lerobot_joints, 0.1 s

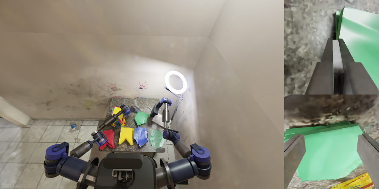R joints 144 -93 -59 -52 -2 107 107, 588 -184 98, -11 38 -92, -94 26 22, 50. L joints 39 99 -55 -57 -21 76 -39, 634 16 104, 32 -32 -89, -25 -94 25, 0. Camera -96 -66 1356, 63 -1 -78, 1 -100 2
{"right_j1.pos": 143.5, "right_j2.pos": -93.1, "right_j3.pos": -59.0, "right_j4.pos": -51.6, "right_j5.pos": -2.0, "right_j6.pos": 107.5, "right_j7.pos": 107.0, "right_grip.pos": 55, "left_j1.pos": 38.7, "left_j2.pos": 98.8, "left_j3.pos": -55.1, "left_j4.pos": -57.1, "left_j5.pos": -20.5, "left_j6.pos": 76.1, "left_j7.pos": -39.4, "left_grip.pos": 0}

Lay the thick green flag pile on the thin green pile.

{"right_j1.pos": 142.2, "right_j2.pos": -93.6, "right_j3.pos": -58.9, "right_j4.pos": -53.0, "right_j5.pos": -1.9, "right_j6.pos": 107.1, "right_j7.pos": 107.7, "right_grip.pos": 55, "left_j1.pos": 38.6, "left_j2.pos": 97.2, "left_j3.pos": -52.3, "left_j4.pos": -56.9, "left_j5.pos": -23.5, "left_j6.pos": 74.6, "left_j7.pos": -39.6, "left_grip.pos": 0}
